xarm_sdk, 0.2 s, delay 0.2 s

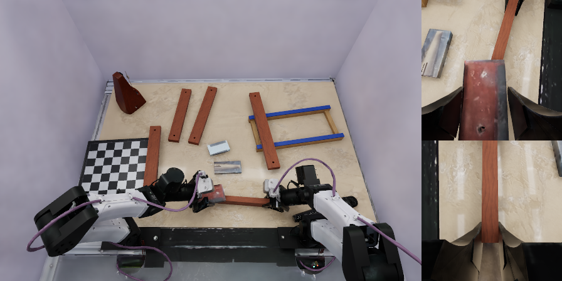R 122 -172 27, 9 84 -54, 100 -9 2, 20. L 143 27 68, 19 -88 -45, -98 -19 -3, 63. Camera -159 -1 963, 51 2 -86, 0 -100 -3
right.set_servo_cartesian([122.4, -172.0, 26.6, 177.5, -57.1, 87.0])
right.set_gripper_position(194)
left.set_servo_cartesian([142.6, 27.0, 68.0, -175.8, -63.4, -82.6])
left.set_gripper_position(609)

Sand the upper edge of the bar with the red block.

right.set_servo_cartesian([122.6, -171.8, 26.6, 178.0, -57.0, 86.6])
right.set_gripper_position(0)
left.set_servo_cartesian([135.3, -32.9, 61.2, -179.1, -61.4, -84.3])
left.set_gripper_position(210)
